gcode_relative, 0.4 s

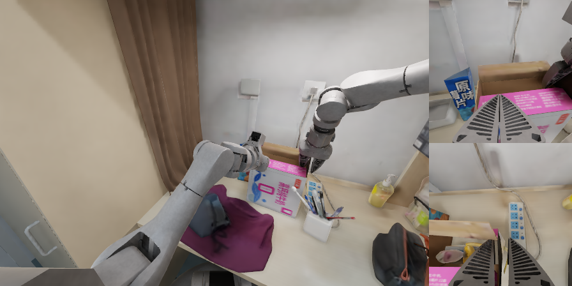R 363 -368 212, 34 -17 -92, -47 -88 -1, 28. L 385 -190 245, 72 -52 -47, -59 -81 0, 0. Base. Camera -241 24 647, 89 0 -46, 0 -100 0

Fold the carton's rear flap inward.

T1 G91 G1 X2.3 Y-0.3 Z65.9 A-1.7 B-2.5 C0.7 S29.9
